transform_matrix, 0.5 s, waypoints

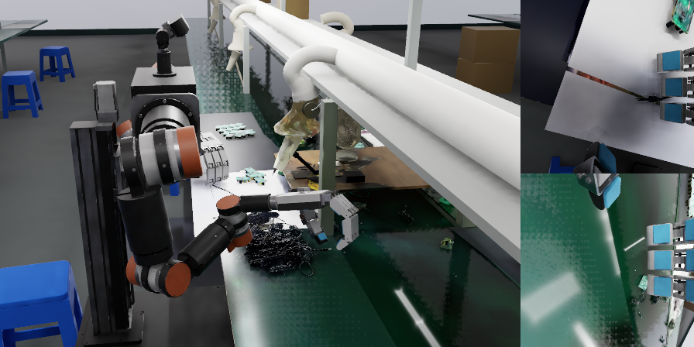R 414 -452 159, 17 -30 -94, -47 81 -34, 52, tips -100 -59 140, -108 -124 141, -83 -143 139, -56 -159 135. L 105 444 28, -6 7 -100, 79 -60 -9, 77, tips -102 55 141, -120 148 144, -93 165 142, -60 172 138. Camera 42 -1768 838, 13 93 -34, 99 -14 0
right matrix: -0.867 -0.468 0.173 0.414 -0.499 0.814 -0.298 -0.452 -0.001 -0.344 -0.939 0.159; gripper: 0.052; thumb: -0.100 -0.059 0.140; index: -0.108 -0.124 0.141; middle: -0.083 -0.143 0.139; ring: -0.056 -0.159 0.135
left matrix: 0.607 0.792 -0.065 0.105 0.795 -0.603 0.070 0.444 0.017 -0.094 -0.995 0.028; gripper: 0.077; thumb: -0.102 0.055 0.141; index: -0.120 0.148 0.144; middle: -0.093 0.165 0.142; ring: -0.060 0.172 0.138

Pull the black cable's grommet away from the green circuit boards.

right matrix: -0.866 -0.469 0.173 0.414 -0.500 0.813 -0.299 -0.452 -0.001 -0.345 -0.938 0.159; gripper: 0.054; index: -0.107 -0.123 0.141; middle: -0.083 -0.143 0.138; ring: -0.055 -0.157 0.135
left matrix: 0.587 0.807 -0.063 0.091 0.809 -0.583 0.069 0.456 0.019 -0.091 -0.996 0.028; gripper: 0.079; thumb: -0.102 0.056 0.141; index: -0.119 0.147 0.144; middle: -0.094 0.167 0.143; ring: -0.059 0.171 0.138
